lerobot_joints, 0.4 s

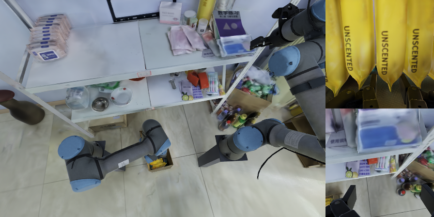R joints -72 -54 -111 -76 81 15, 378 -493 1180, 49 -1 -87, -1 -100 1, 87. L joints -153 -199 -82 11 90 -168, 71 -10 130, 0 0 -100, 97 23 0, 33. Camera -180 -3 1691, 45 -2 -89, -5 -100 0
{"right_j1.pos": -72.3, "right_j2.pos": -54.3, "right_j3.pos": -111.3, "right_j4.pos": -76.2, "right_j5.pos": 81.1, "right_j6.pos": 14.6, "right_grip.pos": 100, "left_j1.pos": -153.4, "left_j2.pos": -199.4, "left_j3.pos": -82.0, "left_j4.pos": 11.4, "left_j5.pos": 89.9, "left_j6.pos": -167.9, "left_grip.pos": 38}

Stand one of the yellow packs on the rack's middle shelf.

{"right_j1.pos": -72.3, "right_j2.pos": -54.3, "right_j3.pos": -111.3, "right_j4.pos": -76.2, "right_j5.pos": 81.1, "right_j6.pos": 14.6, "right_grip.pos": 100, "left_j1.pos": -152.6, "left_j2.pos": -200.2, "left_j3.pos": -84.4, "left_j4.pos": 14.6, "left_j5.pos": 89.9, "left_j6.pos": -167.2, "left_grip.pos": 37}
